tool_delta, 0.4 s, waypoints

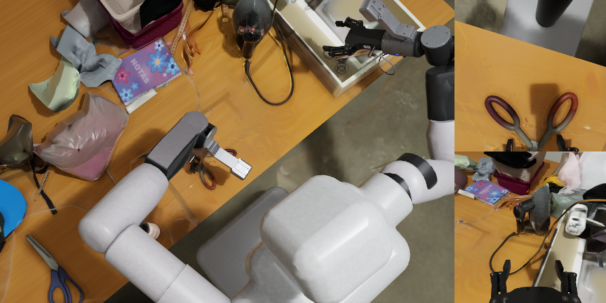R 279 978 565, -71 57 41, 48 -3 88, 70. L -70 1222 301, 0 100 0, -54 0 -84, 70. Camera 1241, 0 97 25, 100 0 0

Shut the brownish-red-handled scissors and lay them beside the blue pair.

L500501506500500501492
